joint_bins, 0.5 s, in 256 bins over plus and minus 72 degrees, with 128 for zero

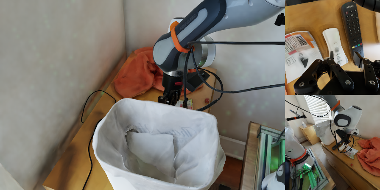R joints -6 9 -14 -140 28 138 -31, 433 -105 81, -4 31 -95, 20 93 29, 55. Camera 289 441 744, 29 -64 -71, -91 -41 0

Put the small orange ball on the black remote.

119 127 111 127 115 132 171 107
